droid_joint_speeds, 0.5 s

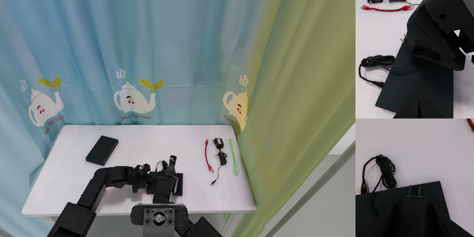R joints -19 -5 46 -85 9 -58 72, 451 -19 43, 63 -14 -76, -22 -98 0, 45. L joints 24 -19 -21 74 18 -65 -27, 439 62 36, 20 -82 -54, -98 -19 -8, 0. Camera -51 -20 901, 72 -2 -70, 0 -100 3

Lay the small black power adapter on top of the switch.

[-0.01, 0.01, 0.01, -0.01, 0.00, -0.01, 0.01, 0.54, 0.00, 0.00, 0.00, 0.00, 0.00, -0.01, 0.00, 1.00]
